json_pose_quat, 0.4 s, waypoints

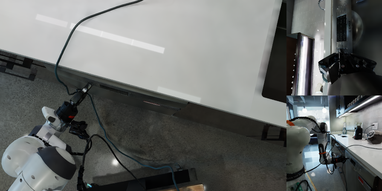R 571 98 -98, 60 -76 25, 25 -12 -96, 0. Camera 327 -85 1074, 14 -3 -99, -17 -99 0
{"arm": {"position": [0.571, 0.098, -0.098], "rotation": [0.306, -0.167, 0.588, -0.730], "gripper": 0.000}}

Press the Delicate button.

{"arm": {"position": [0.547, 0.106, -0.099], "rotation": [0.307, -0.171, 0.588, -0.728]}}
